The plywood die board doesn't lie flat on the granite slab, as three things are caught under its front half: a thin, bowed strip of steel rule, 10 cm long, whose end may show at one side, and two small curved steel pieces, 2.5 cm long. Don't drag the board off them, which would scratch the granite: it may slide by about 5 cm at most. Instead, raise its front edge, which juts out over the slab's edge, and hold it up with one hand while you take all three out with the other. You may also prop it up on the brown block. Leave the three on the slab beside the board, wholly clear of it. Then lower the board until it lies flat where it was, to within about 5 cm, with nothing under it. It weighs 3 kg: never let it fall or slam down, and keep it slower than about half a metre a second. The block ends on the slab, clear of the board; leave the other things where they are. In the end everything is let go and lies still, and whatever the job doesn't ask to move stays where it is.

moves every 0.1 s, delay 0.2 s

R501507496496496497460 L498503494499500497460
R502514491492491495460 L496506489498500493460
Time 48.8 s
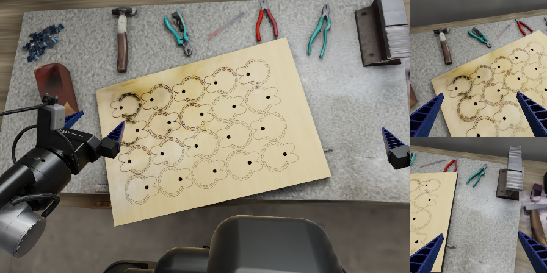C574 R581660296479561576596500526097e616624184 L424658303526557578596494472096e383633188

R504522487487487493460 L492511479497499487465
R506527484484484490460e511503526 L490515472497498482484
R506528484483482490472e510503530 L486520464495498477494
R505527484484482490489 L485523459494498474500
R506528483483483490500 L483523458494497473500
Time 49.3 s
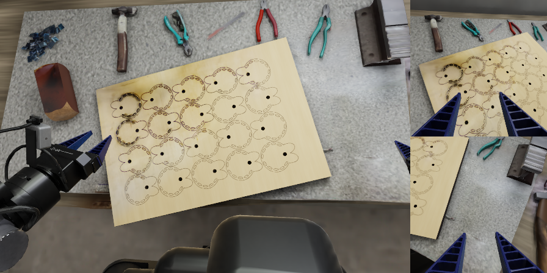C574 R582672288473580553586496551032e619624192 L421665291540554574591469474055e388643178

R505530482483482490500 L484523458494498473500
R505524486486486492500 L483523458494498472500
R505518489489490493500 L482523458494497472500
R503509495494495496500 L482523458494497473500
R500503498 L483524457494498473500
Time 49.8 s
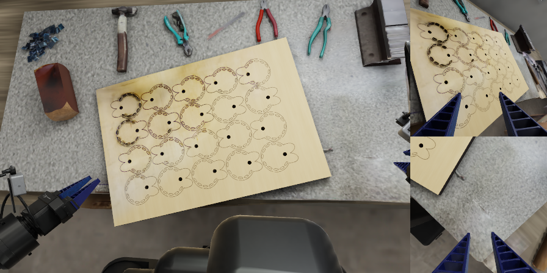C574 R585685280477595522567500574031e621622205 L412678265563535570561423484055e399661165

L483524457494498473500
L482524458494497473500
L483528460494497473500
L485532461493498473500
L492542475495498479500e493515514
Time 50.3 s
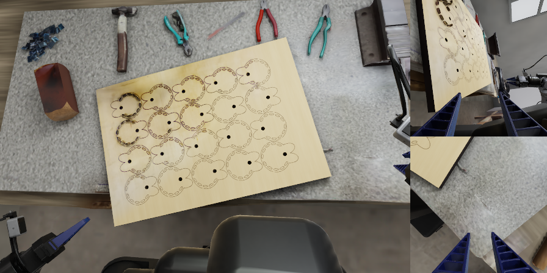C574 R585685280477595521567500574031e621622208 L404690244572512568522403494055e403669164

L498552488497498486500e491519518
L513546507497500493500
L523536523
L529518529
L531506529
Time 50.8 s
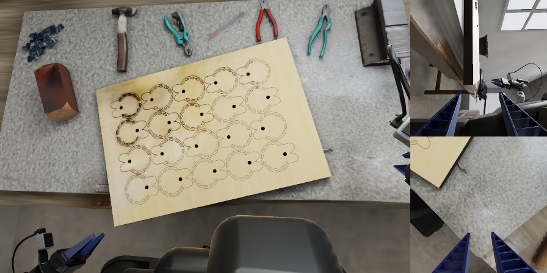C574 R585685280477595520567500574031e621622208 L408713243572501570501400501055e403678169

L529500527501500499485e505499495
L527499524501500499485e503498496
L522500517500501500492
L517499514
L509499508
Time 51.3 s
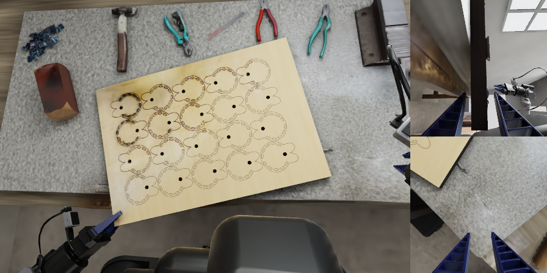C574 R585685280477595520567500574031e621622208 L421713255572500570500400500040e406681168

L504499502
hold
hold
hold
L500501500500500500460
L500500500500500500460
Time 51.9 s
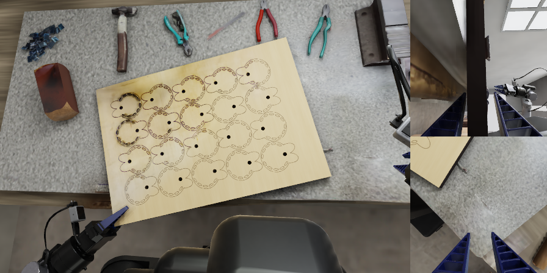C574 R585685280477595520567500574031e621622208 L423713257572500569500400500040e407681168

L500500500500500500475
L500500501500500500483
L500500501500500500483
L500500500500500500483
L500495501498500500490
L500490501497500499490
L499480501495500499490
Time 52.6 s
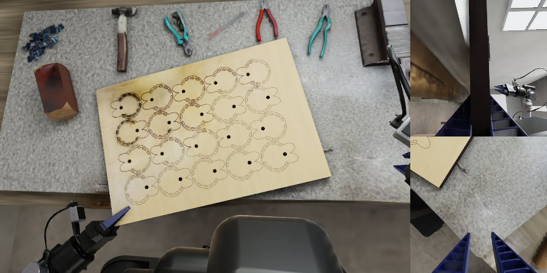C574 R585685280477595520567500574031e621622208 L423713257572501570500400502018e406678167

L499471502493500498490
L498461505490501498490
L497454507488501497490
L497449511487500497490
L497447513486500497490
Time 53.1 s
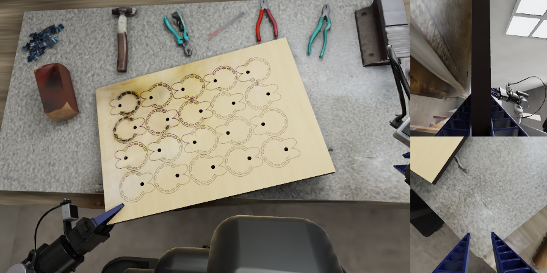C574 R585685280477595520567500574031e621622208 L422698259572510568495402518018e403667164

L497447517485501497490
L496447519485501497490e484467510
L496449522485501497490e484475516
L495451525486501498490
L494453528486501498490
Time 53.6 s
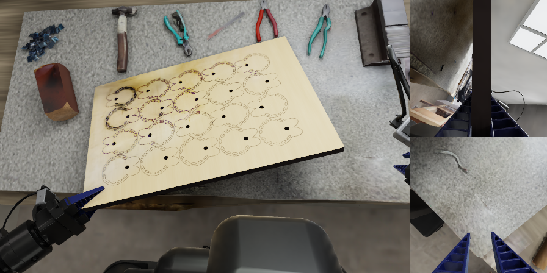C574 R585685280477595520567500574031e621622208 L420672268573524564488412547018e394647169

L493454530486501497490e477477535
L493457533486501497490e477484541
L492458535487501498490
L491460538486501497490
L491461540486500496490
